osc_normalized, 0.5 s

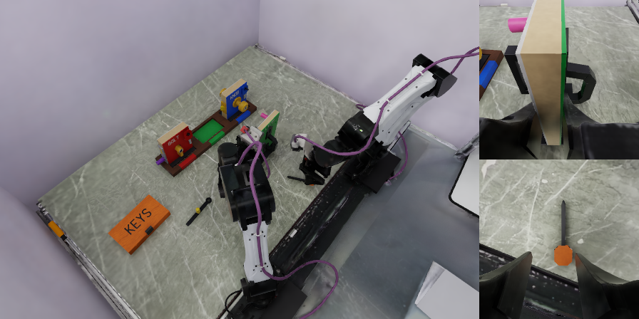R 114 -78 73, 52 26 -82, 41 -91 -3, 54. L 302 -57 104, 7 -100 -5, -100 -7 -3, 20. Camera -47 446 939, 36 -41 -84, -75 -67 0

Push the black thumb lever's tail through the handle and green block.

[-0.083, -0.042, -0.033, -0.016, 0.014, 0.027, -0.20, -0.010, 0.000, -0.006, 0.008, -0.015, 0.000, 1.00]
